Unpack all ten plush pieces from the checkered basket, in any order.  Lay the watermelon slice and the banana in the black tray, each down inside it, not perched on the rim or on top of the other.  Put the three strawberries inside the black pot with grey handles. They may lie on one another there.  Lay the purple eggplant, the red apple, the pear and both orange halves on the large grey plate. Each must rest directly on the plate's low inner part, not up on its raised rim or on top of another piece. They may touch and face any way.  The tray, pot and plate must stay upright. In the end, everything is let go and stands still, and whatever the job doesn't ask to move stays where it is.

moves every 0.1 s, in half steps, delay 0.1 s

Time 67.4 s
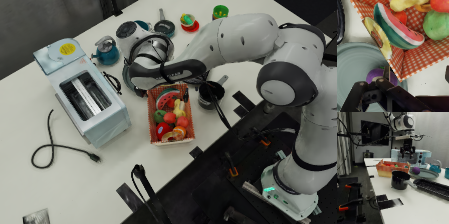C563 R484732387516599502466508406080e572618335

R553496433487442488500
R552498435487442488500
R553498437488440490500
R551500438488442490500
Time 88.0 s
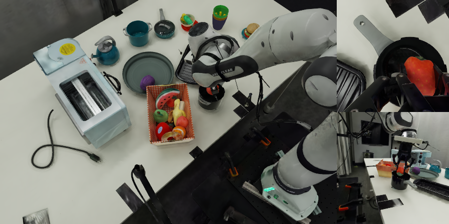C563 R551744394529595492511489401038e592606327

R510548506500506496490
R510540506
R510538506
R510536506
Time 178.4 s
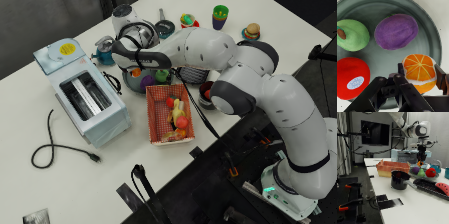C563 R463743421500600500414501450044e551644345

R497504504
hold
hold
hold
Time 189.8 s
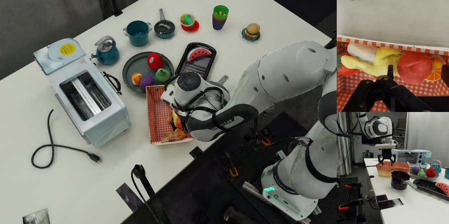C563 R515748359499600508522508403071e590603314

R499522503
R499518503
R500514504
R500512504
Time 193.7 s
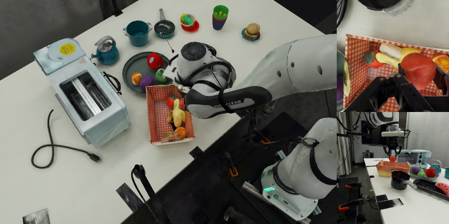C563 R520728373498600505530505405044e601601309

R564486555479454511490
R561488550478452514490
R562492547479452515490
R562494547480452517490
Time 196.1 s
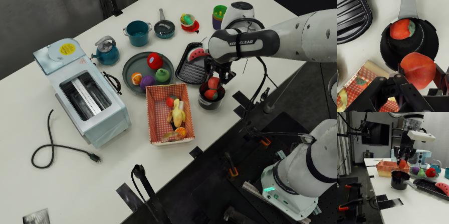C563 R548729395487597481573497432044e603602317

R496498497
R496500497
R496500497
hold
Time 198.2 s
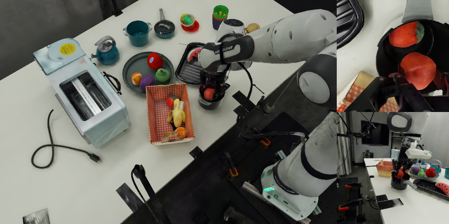C563 R545748391488596476573493432044e592606326

R498518496
R499512498
R500508500
R500504500
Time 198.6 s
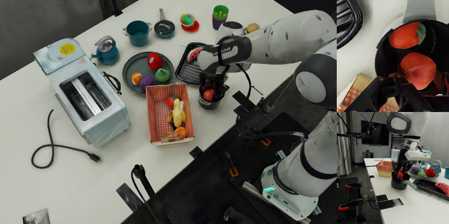C563 R545749391488596476573492432044e591606327

hold
R501504497
R500502496
R501498497
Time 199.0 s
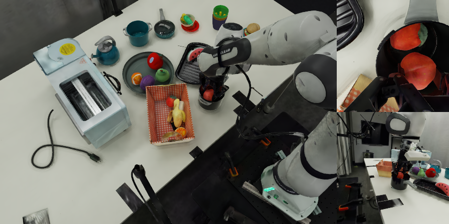C563 R545750391488597479573494432044e591606327

R502496499
R503494501
R503494501
R502494499
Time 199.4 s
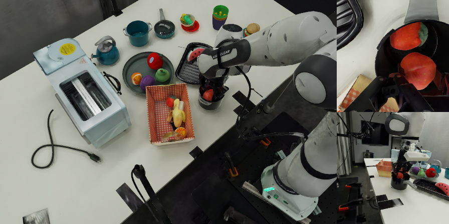C563 R545750391488597479573494432044e591606326

R501494497
R501494497
R501496497
hold
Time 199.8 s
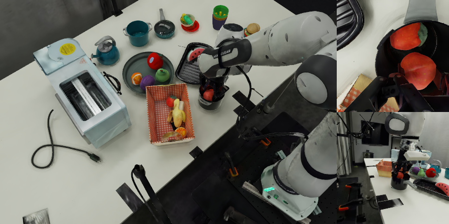C563 R545750391488597479573495432044e591606326

hold
hold
hold
R500500500497500499514
R500500500497500499512
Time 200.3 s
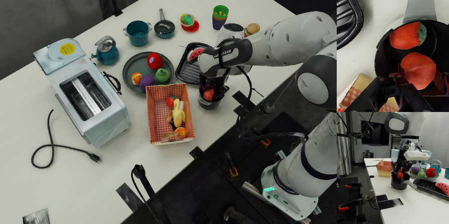C563 R545749391488597479573495432044e591606326

R500500500497500499512
R500500500497500499506
hold
hold
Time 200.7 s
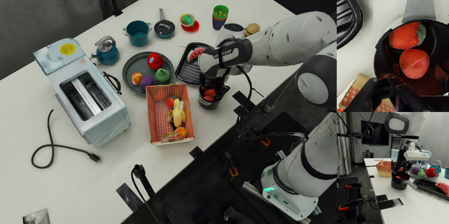C563 R545750391488597479573494432055e591606326

hold
R497500504
R497502504
R499502503
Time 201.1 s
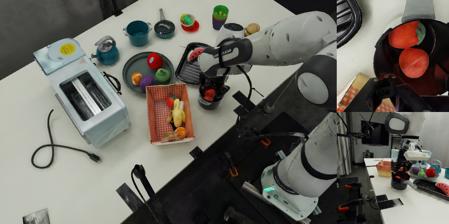C563 R545749391488597478573494432055e592606326

hold
R509468509
R516432519
R497402513503498496500
R476384501504498494500
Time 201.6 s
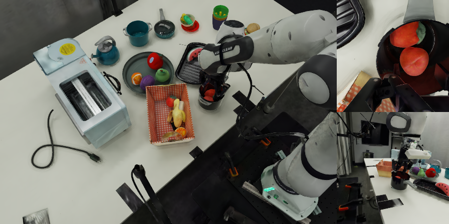C563 R545744393488597477574493433055e593605324

R450402481507494487500
R431428466509490482500
R431458461508490480500
R427484458509488478500
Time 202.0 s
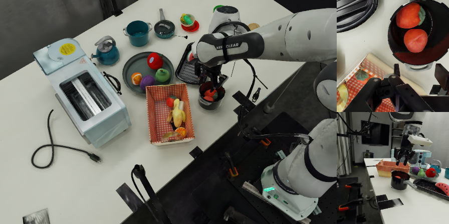C563 R536731390493598479576491436055e597603320

R428500460508488476500
R436506467509490478500
R431514470508488476500
R426518470508488476500
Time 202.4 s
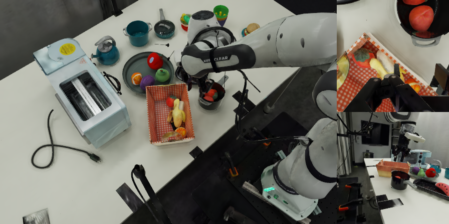C563 R526730382503598481579486441055e593604319

R431518475508488476500
R426520473508488476500
R428520474508490476500
R430520477507490478500
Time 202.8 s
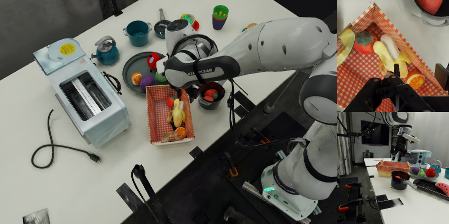C563 R514731375516597484581478446055e585606320

R449516488507494483500
R455514491507496487500
R463512494507498492500
R465510493506500495500
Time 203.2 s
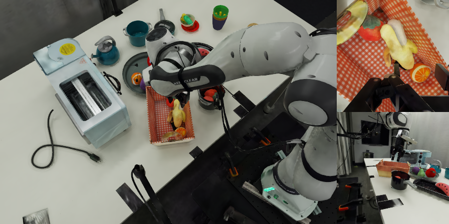C563 R508733372520597485582475448055e579608321

R469508491504500495500
R473508491504500495500
R476508492504500495500
R477508494504500495500
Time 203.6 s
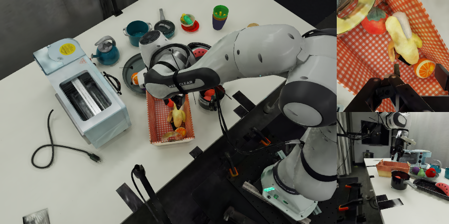C563 R504733371521597485582475449055e577610321

R477508494504500495500
R476508492504500495500
R479508495504500495500
R485508497
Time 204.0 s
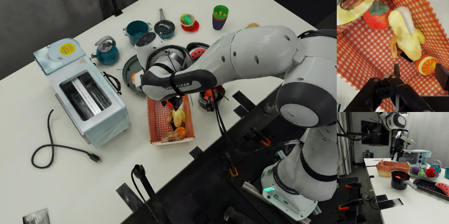C563 R502734369521597485582474449055e576610321

R489506501
R493506504
R495504503
R495504503
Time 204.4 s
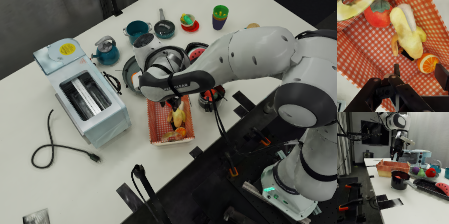C563 R501734369522597486582474449055e575611322

R496504502
R496504502
hold
hold
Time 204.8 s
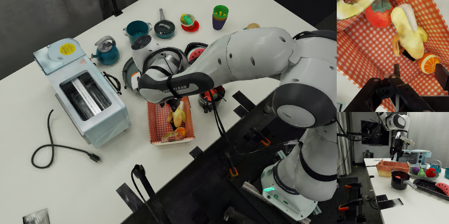C563 R501734369523596487581474448055e574611322

hold
hold
hold
hold
hold
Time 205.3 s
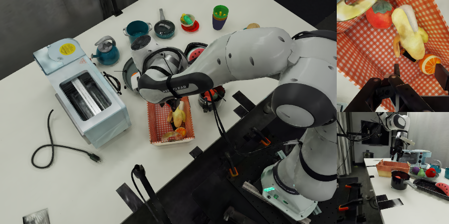C563 R501734370523596487581474448055e574611322

hold
hold
R508528494503500501531
R514556488504498500531
R518568486504498500528
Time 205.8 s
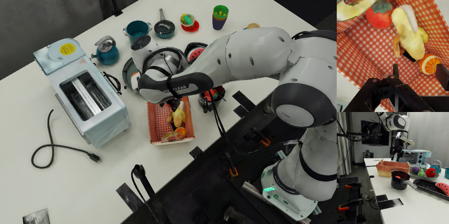C563 R501736369524596487581473448068e573612322

R520586486504498503518
R519588488504500503509
R518582491
R512558494
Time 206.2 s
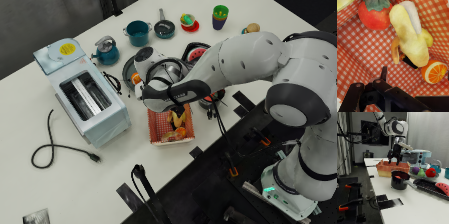C563 R505749367525596488581472449086e571614324

R509548495
R507540496503500505500
R507538496503500505500
R507538496503502505500
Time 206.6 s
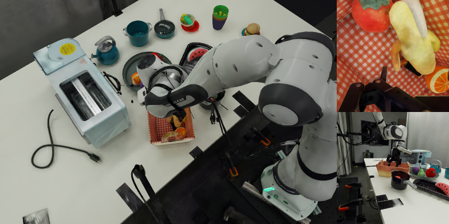C563 R506754366525596488581472449086e568615325

R508534498503502505500
R506532499
R505528497
R505528497
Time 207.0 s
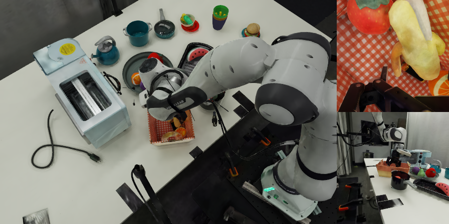C563 R507757366525596488581472449086e567616325

R505526497
R504522498
R502516499
R502512499
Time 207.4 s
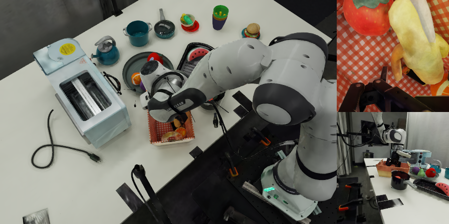C563 R507760366525596488581472449086e567617326

R500508500
R500508500
R501506497
R503504496
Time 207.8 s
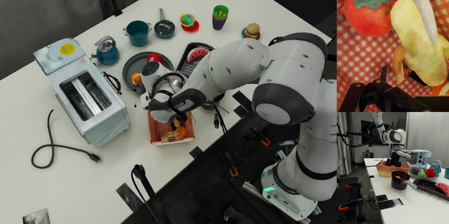C563 R507761366524597489582474448086e566617326

R503500496
R501496497
R499494498
R499494498
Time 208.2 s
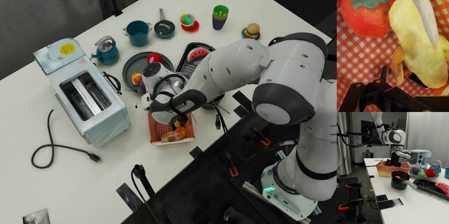C563 R507761366523597489582475448086e567617326

R499494498
R499494498
R499494498500500500460
R501496497500500500460
R501498497500500500460
R503500496499500498460
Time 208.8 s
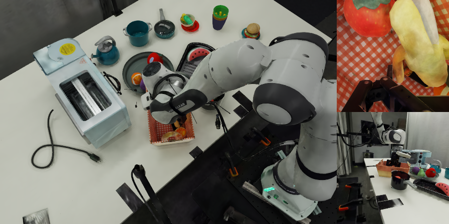C563 R507760366523597490582475448061e567617326

R503500496499500498460
R503502496499500498460
R503502496499500498460
R501500497499500498460
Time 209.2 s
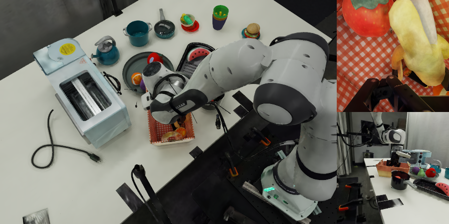C563 R507761366523597490582475448060e567616326

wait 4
R497472499
R494442501
R489414505
R486396512
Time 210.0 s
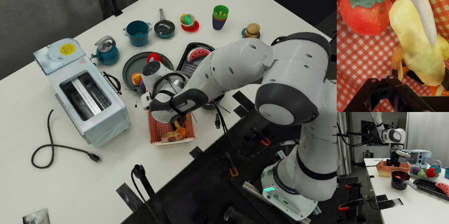C563 R507756365524596488581473448060e569615324

R485390519
R487392522
R493398535
R499404547
